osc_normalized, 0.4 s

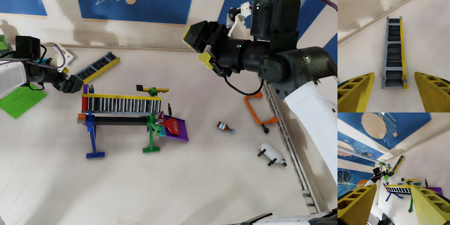R 396 -138 350, 67 56 -49, 3 -68 -73, 67. L 565 228 42, 52 -49 -70, -68 -73 0, 77. Camera -1 -2 699, 53 -14 -84, -8 -99 12

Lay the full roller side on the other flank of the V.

[-0.002, 0.001, 0.011, 0.003, -0.009, 0.001, -0.47, 0.081, -0.071, -0.071, 0.009, 0.013, -0.012, -0.67]
